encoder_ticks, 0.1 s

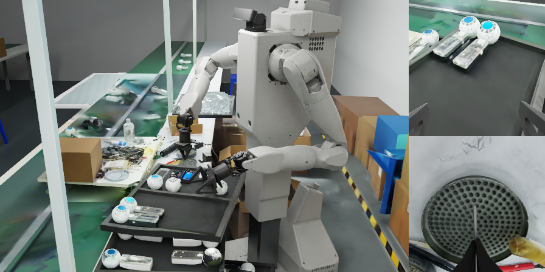R joints -26 -73 70 120 31 -17 63, 321 -303 47, 0 -1 -100, 83 56 -1, 2. L joints -30 4 2 -125 4 26 1, 455 241 163, 93 -2 -36, -3 -100 -1, 89. Camera 936 1632 907, -33 -88 -34, -94 35 0
1747,1218,2849,3410,2400,1856,2767,2,1707,2095,2076,626,2089,2348,2060,89

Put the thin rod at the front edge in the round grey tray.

1758,1226,2858,3395,2402,1866,2746,0,1707,2095,2076,626,2089,2348,2060,89
